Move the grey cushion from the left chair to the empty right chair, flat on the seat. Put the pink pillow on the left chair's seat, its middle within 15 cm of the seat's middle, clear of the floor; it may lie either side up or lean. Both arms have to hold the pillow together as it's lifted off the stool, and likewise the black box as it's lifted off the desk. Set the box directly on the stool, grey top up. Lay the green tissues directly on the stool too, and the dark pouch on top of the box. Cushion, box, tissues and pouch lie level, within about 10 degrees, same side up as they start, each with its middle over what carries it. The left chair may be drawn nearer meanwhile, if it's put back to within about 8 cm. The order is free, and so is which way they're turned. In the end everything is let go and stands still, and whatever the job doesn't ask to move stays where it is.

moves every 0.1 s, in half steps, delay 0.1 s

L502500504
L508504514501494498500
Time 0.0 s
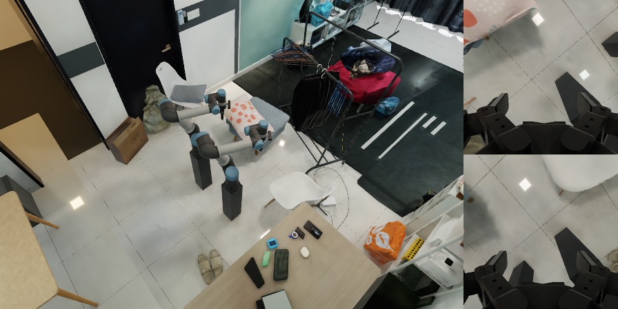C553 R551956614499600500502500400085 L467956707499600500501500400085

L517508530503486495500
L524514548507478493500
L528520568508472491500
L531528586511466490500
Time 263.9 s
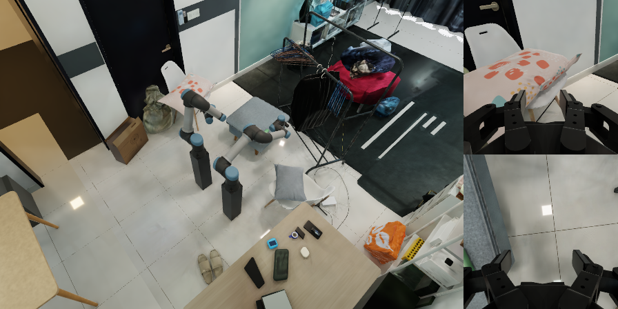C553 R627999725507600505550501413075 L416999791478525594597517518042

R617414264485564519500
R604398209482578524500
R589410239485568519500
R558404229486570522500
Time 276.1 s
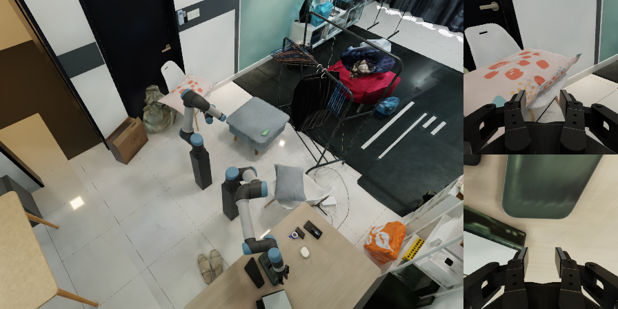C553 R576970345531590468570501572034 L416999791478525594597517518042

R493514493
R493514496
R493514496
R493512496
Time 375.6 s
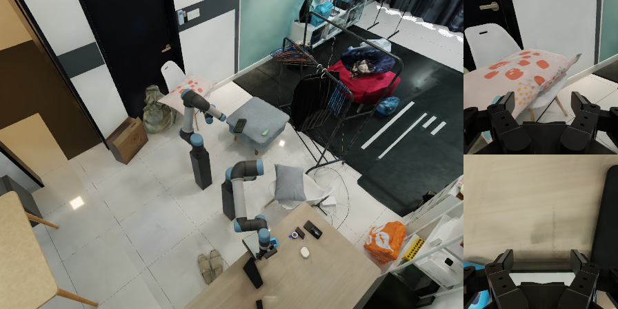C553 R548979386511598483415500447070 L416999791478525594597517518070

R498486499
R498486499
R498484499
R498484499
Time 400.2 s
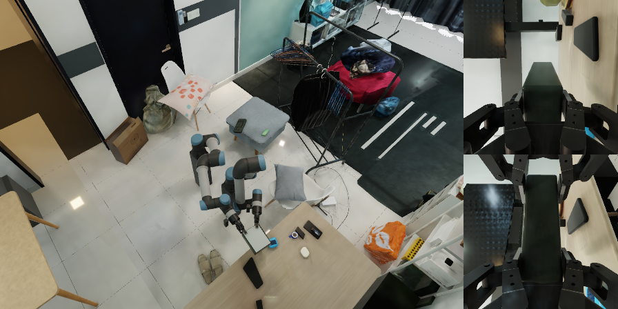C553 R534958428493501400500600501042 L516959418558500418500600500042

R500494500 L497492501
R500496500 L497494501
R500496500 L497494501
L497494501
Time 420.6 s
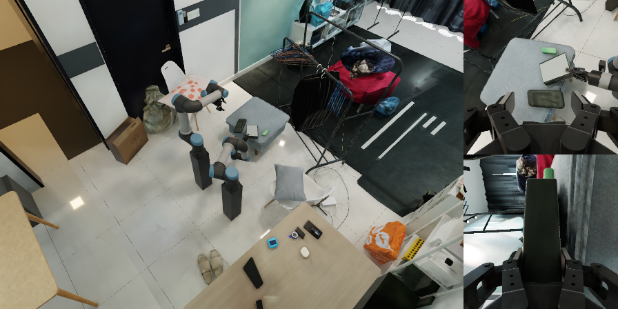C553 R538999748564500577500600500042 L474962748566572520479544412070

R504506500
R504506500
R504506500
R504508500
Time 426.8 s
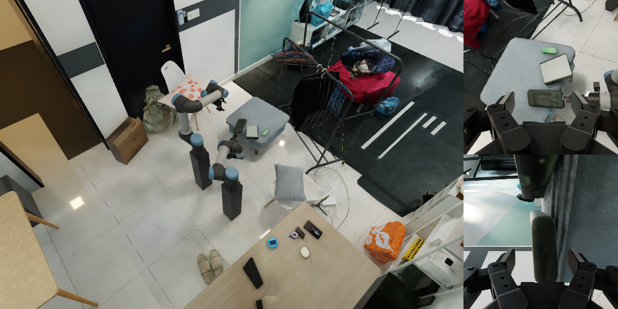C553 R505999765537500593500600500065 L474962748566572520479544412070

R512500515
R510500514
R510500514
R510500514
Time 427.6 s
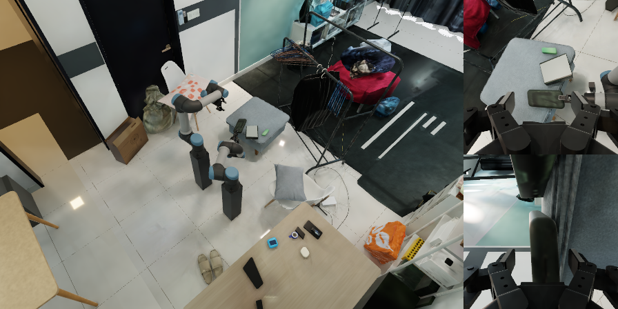C553 R507999770537500593500600500065 L474962748566572520479544412070

R509500508
R507500507
R508500505
R508500505
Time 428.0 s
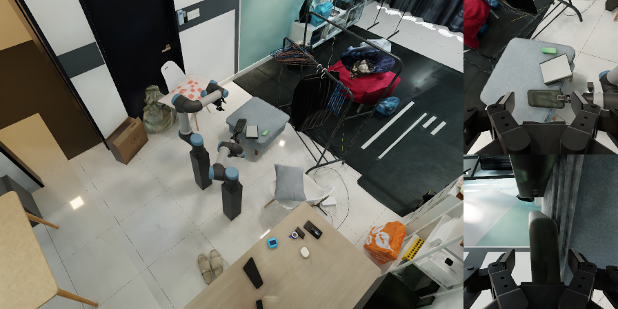C553 R507999771537500593500600500065 L474962748566572520479544412070

R508500505
R508500505
R508500505
R508500505
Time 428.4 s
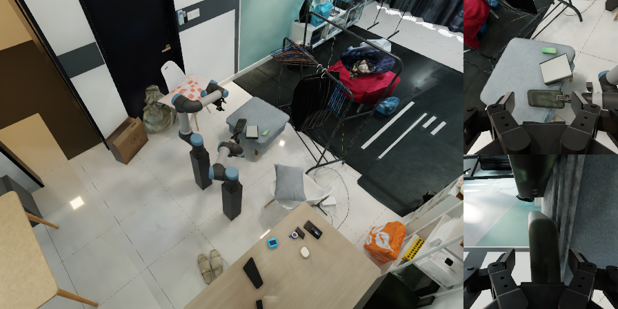C553 R508999772537500593500600500065 L474962748566572520479544412070

R506500506
R507500504
R507500504
R507500504
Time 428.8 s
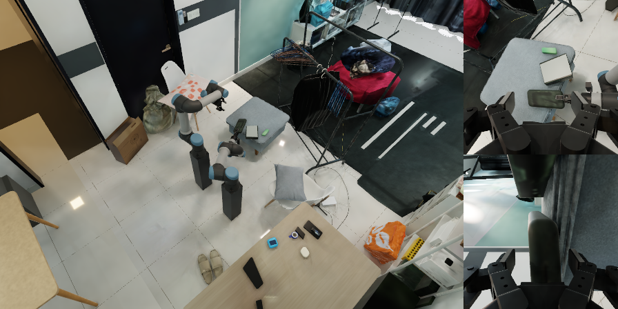C553 R508999773537500593500600500065 L474962748566572520479544412070

R507500507
R507500504
R506500502
R506500499
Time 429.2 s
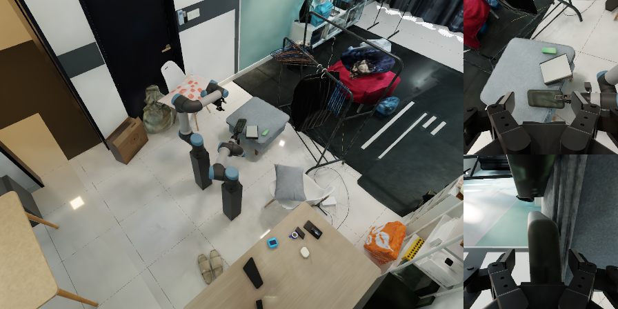C553 R508999774537500593500600500065 L474962748566572520479544412070

R504498500
R504498500
R504498500
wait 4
R500498500500500500460
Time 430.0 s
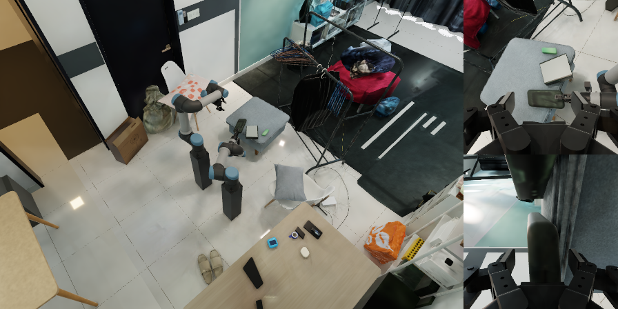C553 R509999774537500593500600500065 L474962748566572520479544412070

R500498500500500500460
R500498500500500500460
R499496502500500500460
R499496502500500500464
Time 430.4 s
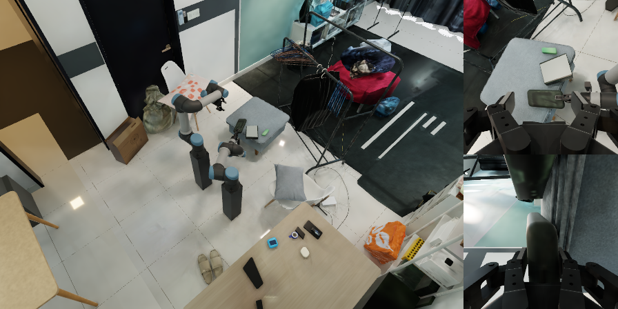C553 R509999774537500593500600500031 L474962748566572520479544412070

R499498502500500500473
R500498500500500500474
R500498500500500500474
R500500500500500500474
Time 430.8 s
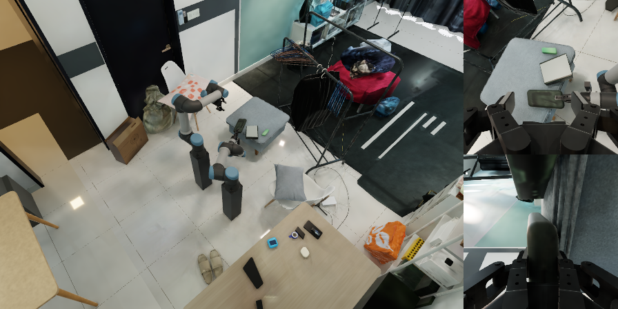C553 R509999774537500593500600500026 L474962748566572520479544412070

hold
hold
R498504499
hold
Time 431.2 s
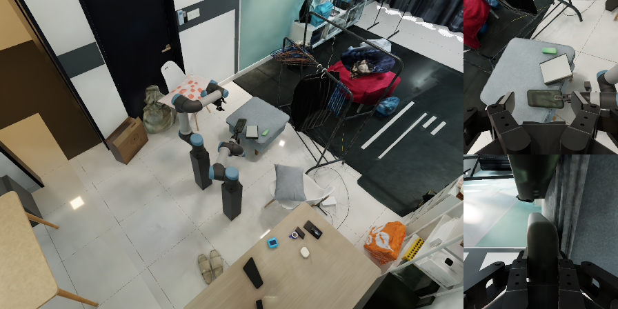C553 R509999774537500593500600500025 L474962748566572520479544412070

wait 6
R499488502
R498454503
R498408503
R496374500
R494372494
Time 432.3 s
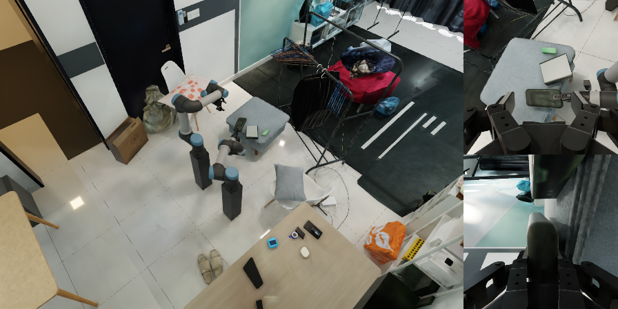C553 R509999774537501593500600499025 L474962748566572520479544412070

R493402493
R497444498
R499476502
R501488503
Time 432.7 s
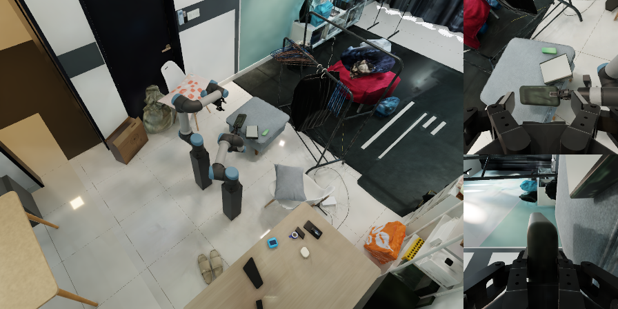C553 R508999773537501593500600499025 L474962748566572520479544412070

R501488503
R499492502
R499494502
hold
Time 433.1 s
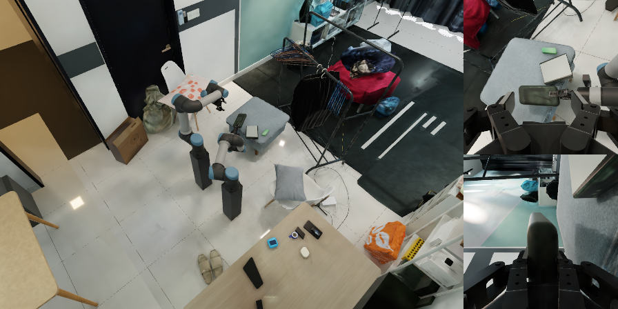C553 R508999773537500593500600500025 L474962748566572520479544412070

hold
hold
hold
R522504488502498501490
R573512456504496498490
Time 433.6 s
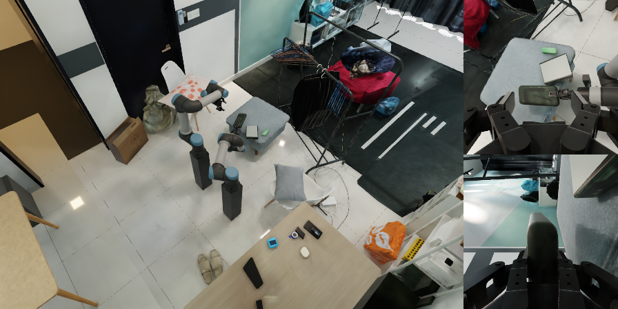C553 R508999773537500593500600500025 L474962748566572520479544412070

R632520411508492495490
R663522369510490492490
R657518346510490492490
R623514351506492490490
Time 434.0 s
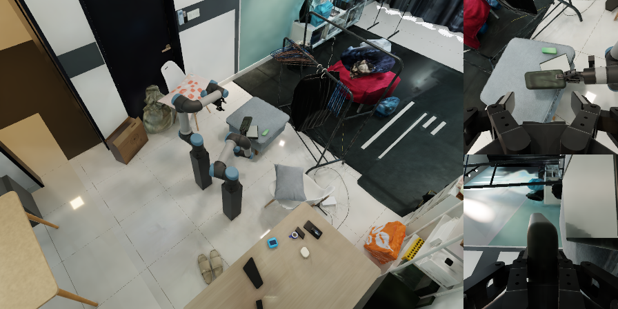C553 R530999756532494594503600505025 L474962748566572520479544412070

R577510393503494492490
R536506447
R511504486
R504504498
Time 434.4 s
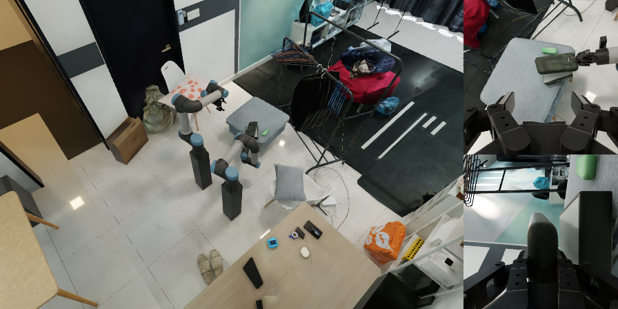C553 R543999739528491595507599507025 L474962748566572520479544412070

R503504499
R503504499
R501504498
R501504498
R501504498
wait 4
R500508500
R500512500497500501490
R500516500
R500514500494500501490
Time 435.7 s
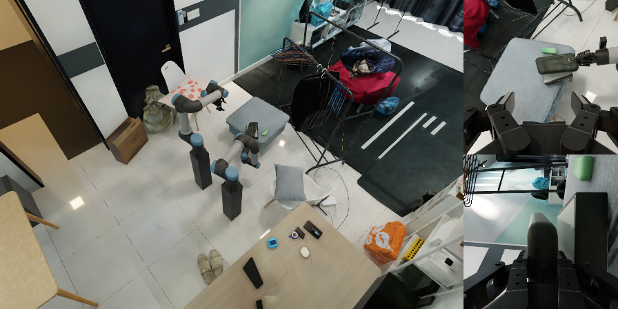C553 R543999739529492595507600506025 L474962748566572520479544412070

R500512500
R500510500496500500490
R501508503
R501508503496500500490
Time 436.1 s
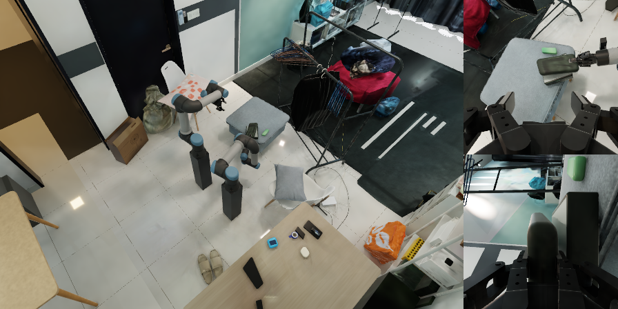C553 R543999739529494596507600504025 L474962748566572520479544412070

R501508503
R500506500
R499502502
R500504500497500501490
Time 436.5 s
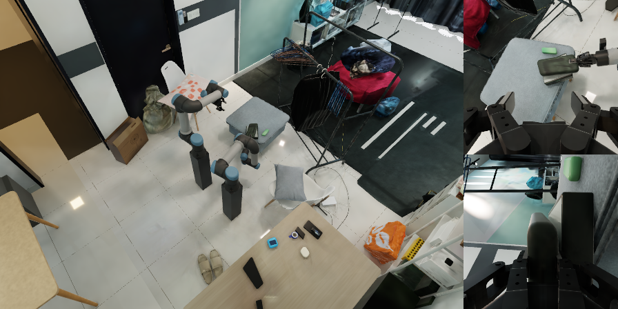C553 R543999739529496596507600502025 L474962748566572520479544412070

hold
R499504502
hold
R499502502
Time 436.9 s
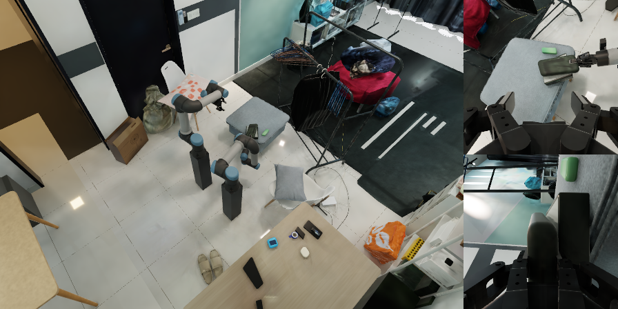C553 R543999739529497596507600501025 L474962748566572520479544412070

R497504501
R497504501
R499504502
R497504501
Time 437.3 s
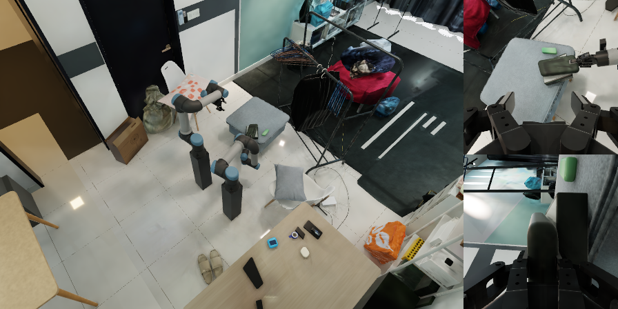C553 R543999739529497596507600501025 L474962748566572520479544412070

R497506501
R497504501
hold
hold
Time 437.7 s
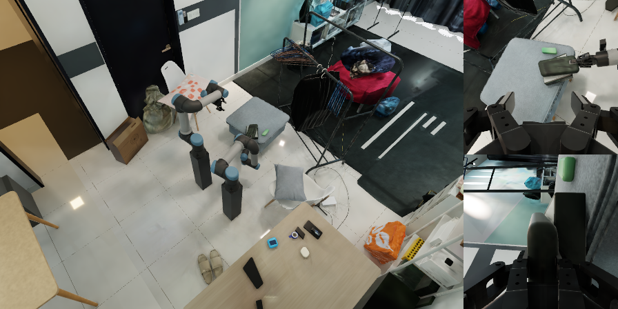C553 R543999739529497596507600501025 L474962748566572520479544412070

hold
hold
R497502501500500500531
R500502500500500500531
R500500500500500500531
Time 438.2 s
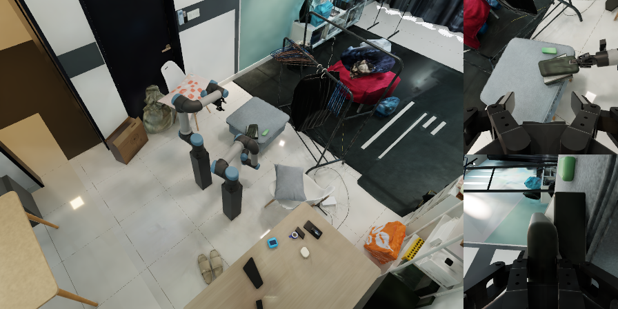C553 R543999739529497596507600501029 L474962748566572520479544412070

R500500500500500500523
R500500500500500500512
hold
hold
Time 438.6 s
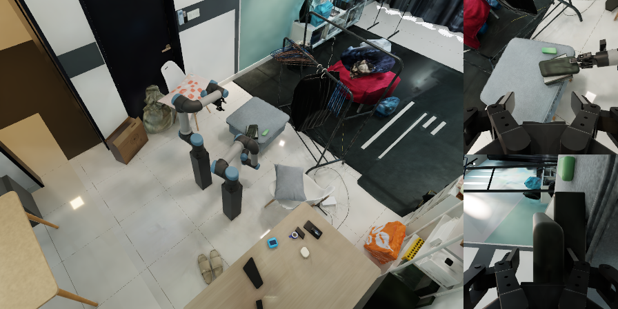C553 R543999739529497596507600501056 L474962748566572520479544412070

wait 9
R491504466
R471506401
R462502374
R475498416
R494494475
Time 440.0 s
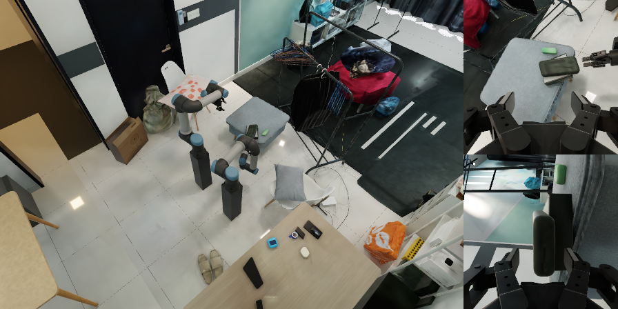C553 R538999724529497596507600501056 L474962748566572520479544412070

R503496502
R503496502
R503496502
R502496501
R502498501
hold
R503492502499502502500
R505474508491504506500
R504450512482508510500
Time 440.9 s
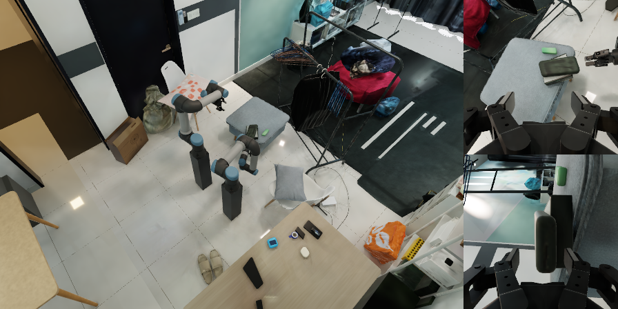C553 R538999723529498596506600500056 L474962748566572520479544412070

R497428508470512514500
R487418494464514515500
R476414475460514515500
R467420455459514512500
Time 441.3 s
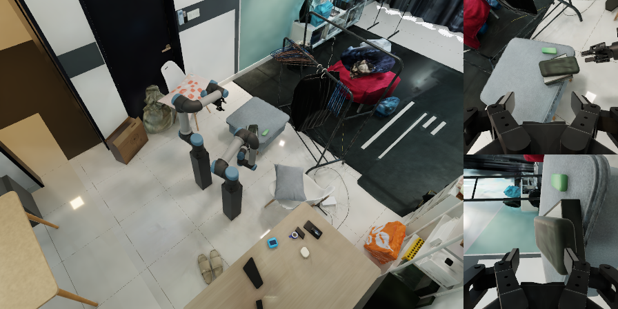C553 R537999722537521591495598479056 L474962748566572520479544412070

R461428442461512509500
R462444440468510506500
R472466458479504503500
R485486479490502501500
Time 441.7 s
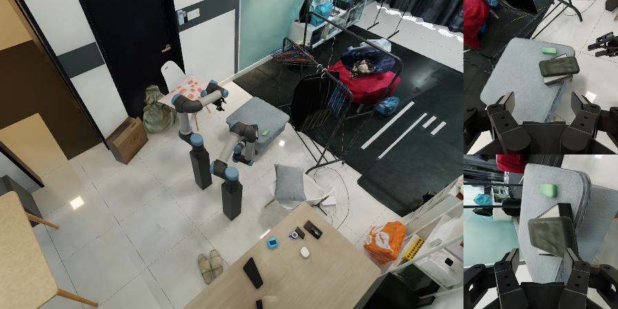C553 R532999713541540582489591461056 L474962748566572520479544412070

R493498496
hold
R496502500
R497502501
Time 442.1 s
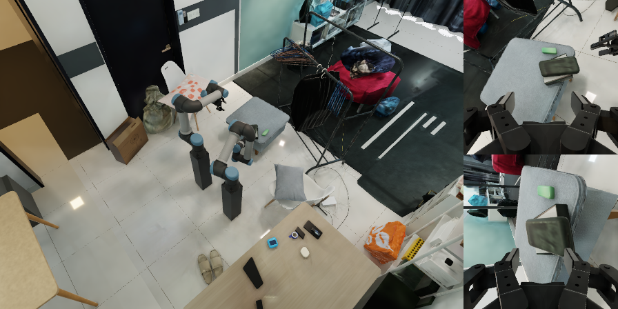C553 R531999712541542581489590459056 L474962748566572520479544412070

R497502501
hold
hold
hold
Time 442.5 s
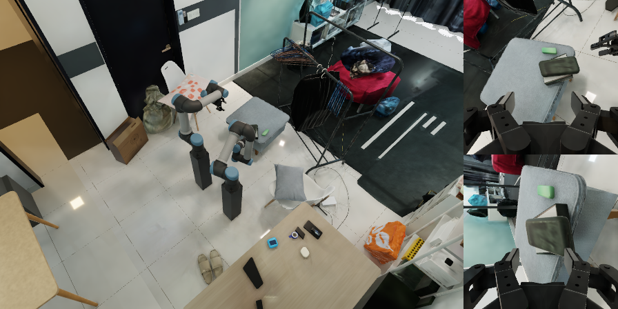C553 R531999712541542581489590459056 L474962748566572520479544412070

hold
hold
hold
hold
